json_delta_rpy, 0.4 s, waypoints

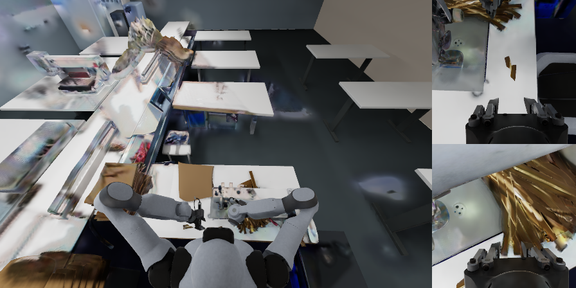R 293 -124 50, 13 -12 -98, -42 -91 5, 37. L 250 99 94, 2 -34 -94, -100 -5 0, 45. Camera -42 -5 1266, 65 3 -76, 3 -100 -2

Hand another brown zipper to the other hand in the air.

{"right": {"position": {"x": 12.2, "y": -8.1, "z": -20.1}, "rotation": {"roll": -0.4, "pitch": -0.2, "yaw": -1.9}, "grip": 0.42}, "left": {"position": {"x": 0.1, "y": 0.0, "z": 0.0}, "rotation": {"roll": -0.1, "pitch": 0.0, "yaw": 0.0}}}
